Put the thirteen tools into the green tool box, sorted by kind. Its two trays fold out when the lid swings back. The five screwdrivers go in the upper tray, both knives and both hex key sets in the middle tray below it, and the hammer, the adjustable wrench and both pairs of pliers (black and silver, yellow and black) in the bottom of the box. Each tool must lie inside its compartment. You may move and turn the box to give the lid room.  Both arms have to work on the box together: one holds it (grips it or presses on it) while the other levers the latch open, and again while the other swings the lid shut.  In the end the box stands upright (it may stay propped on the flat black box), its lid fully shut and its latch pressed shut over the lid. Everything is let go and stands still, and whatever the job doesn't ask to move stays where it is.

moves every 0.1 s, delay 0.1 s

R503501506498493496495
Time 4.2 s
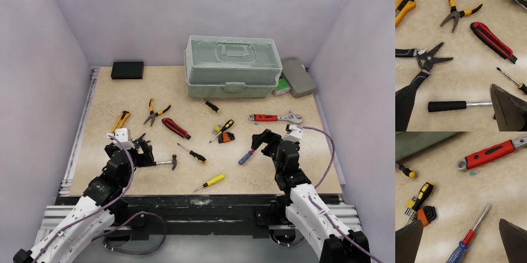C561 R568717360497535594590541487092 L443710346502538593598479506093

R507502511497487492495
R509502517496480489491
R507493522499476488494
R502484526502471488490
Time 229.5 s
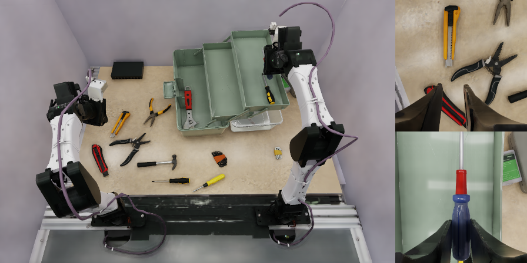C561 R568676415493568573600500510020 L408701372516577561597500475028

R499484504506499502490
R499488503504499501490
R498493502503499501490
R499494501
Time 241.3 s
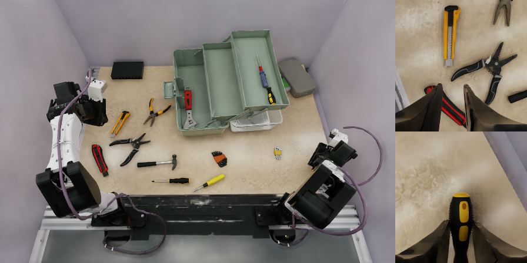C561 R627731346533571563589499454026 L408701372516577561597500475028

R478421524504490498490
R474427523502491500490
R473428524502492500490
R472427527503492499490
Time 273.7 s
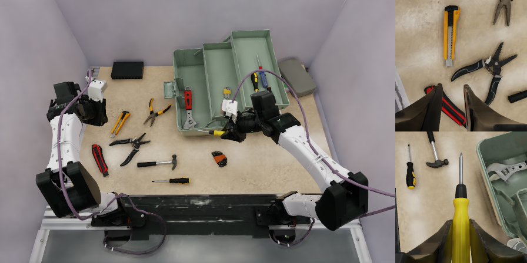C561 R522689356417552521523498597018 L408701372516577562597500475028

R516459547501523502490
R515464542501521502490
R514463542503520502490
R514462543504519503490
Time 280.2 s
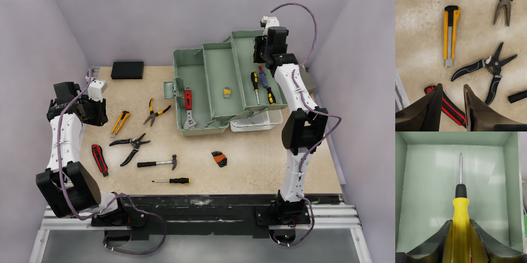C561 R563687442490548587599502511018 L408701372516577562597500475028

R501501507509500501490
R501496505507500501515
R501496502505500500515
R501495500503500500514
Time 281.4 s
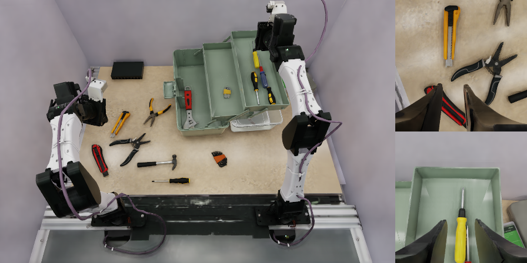C561 R563662440490535593600501510037 L408701372516577562597500475028

R478504466492498499500
R475504466494498499507
R476504466494499499507
R475506460494500499505
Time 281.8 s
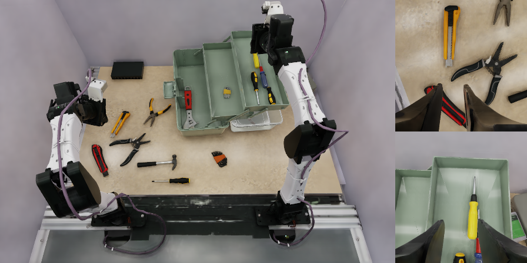C561 R555659430488539591599499513044 L408701372516577562597500475028

R482504469495500499500
R480503467496500500507
R479506466495499500507
R476513460494500499505
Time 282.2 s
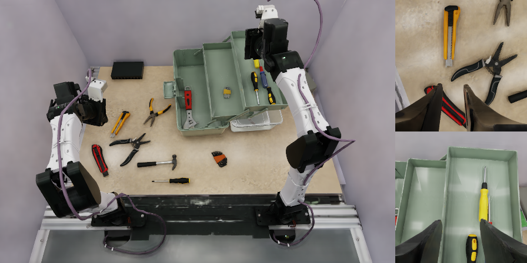C561 R550656421487539591599499515050 L408701372516577562597500475028

R482513469494500499500
R480513467495499499507
R481515466495499499507
R480521460493500499506
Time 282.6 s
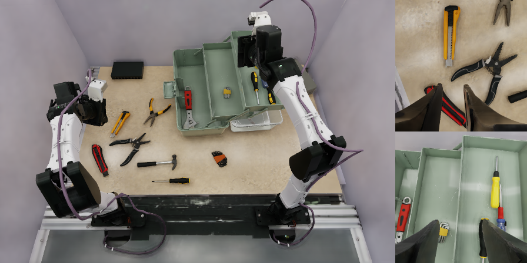C561 R543656411485541590598498517056 L408701372516577562597500475028

R484518469494500499500
R482518468495499500507
R483523467494500499507
R482530461493500498505
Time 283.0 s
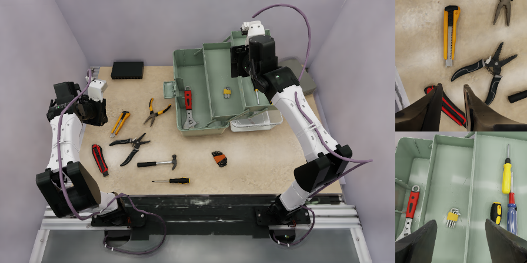C561 R538658400483544588598497520063 L408701372516577562597500475028

R485523471495500499500
R484525470495499499508
R486528470494499499508
R485535465493499498506
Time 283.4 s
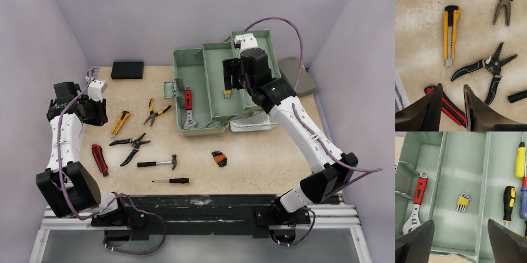C561 R534662391482546587597497522070 L408701372516577562597500475028

R486528473494499499500
R486529472495499499500
R488532472495500499500
R488541467493499498500
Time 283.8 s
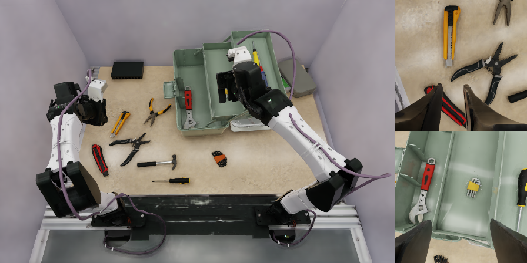C561 R529668381479550584597496526070 L408701372516577562597500475028

R488532475495499499500
R488532477495499499500
R490535477495499499500
R489543472494498499500
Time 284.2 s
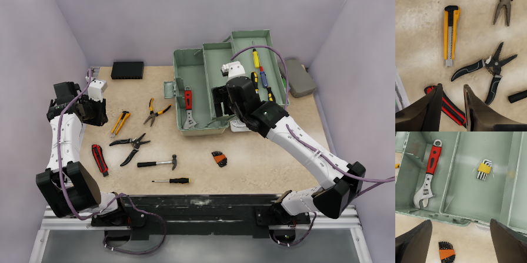C561 R526675373477553581596496529070 L408701372516577562597500475028

R491536478495499499500
R491536479496498500500
R492537480496499500500
R493546475495498499500
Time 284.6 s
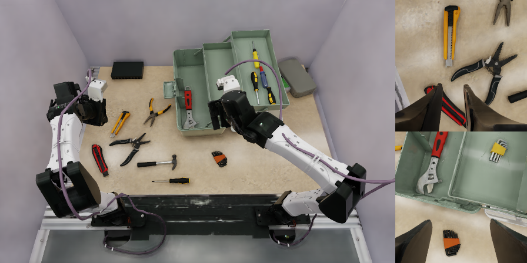C561 R523684366474557578594497533070 L408701372516577562597500475028

R494537481495499499500
R494538482495498499500
R495540484495497500500
R496550479494496499500
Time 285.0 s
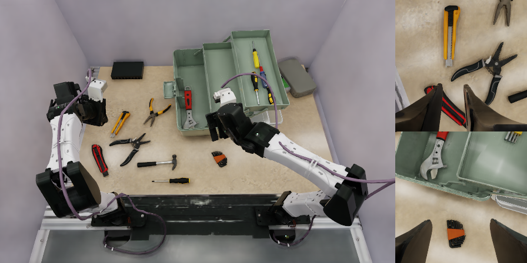C561 R522693360473560575593497536070 L408701372516577562597500475028

R497542482494497499500
R494541483494495500500
R495542484494495501500
R496549482493494501500
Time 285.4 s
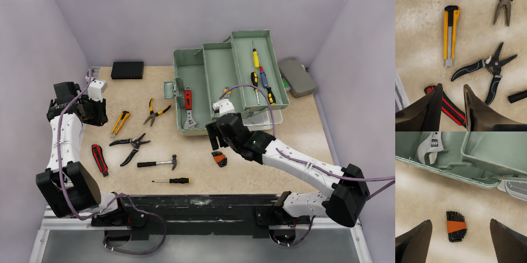C561 R522703356471564571592497540070 L408701372516577562597500475028

R497544483493495500500
R496537486494495501500
R496532489495495501500
R498534489495495500500
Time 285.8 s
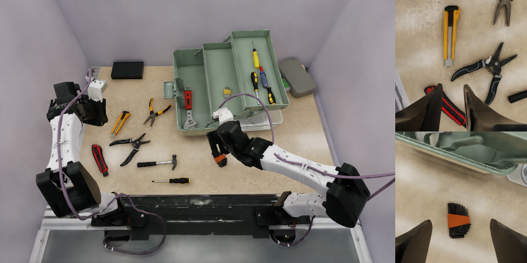C561 R522712353469567567590499543070 L408701372516577562597500475028

R499534489495495499500
R499530490495496499500
R499528491495496498500
R500528492495496498500
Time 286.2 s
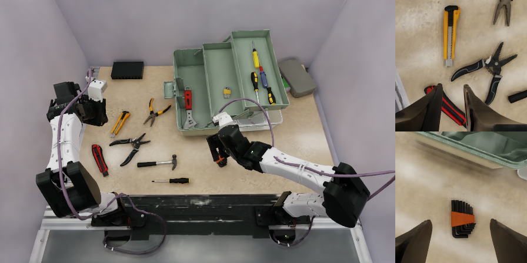C561 R522717351466567565589501545070 L408701372516577562597500475028

R502529491495496497500
R504531491495496496500
R504530491495497496500
R504527493495498496500
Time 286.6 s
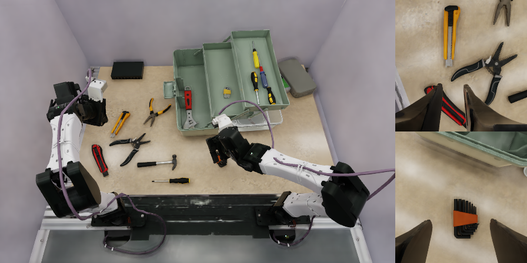C561 R522719350464568564588502548070 L408701372516577562597500475028

R504524493495498496500
R504522494496498496500
R505521494496499496500
R505521494496499496500
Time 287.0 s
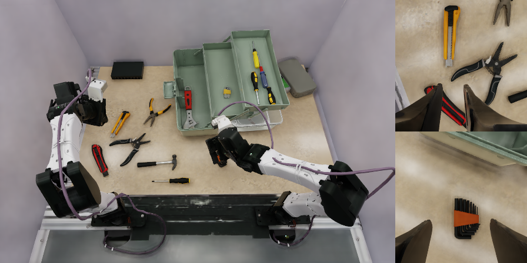C561 R521720350463568564588502548070 L408701372516577562597500475028

R506522493496499496500
R506519493496499496500
R503512496497499498500
R500503499
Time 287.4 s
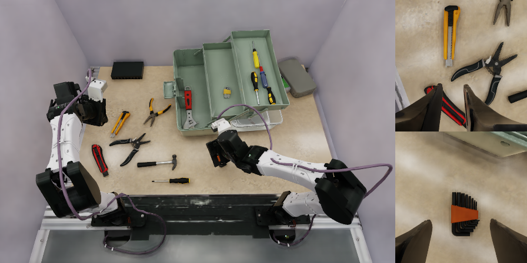C561 R523726348465572561587501549070 L408701372516577562597500475028

hold
hold
hold
R503513502500501500500
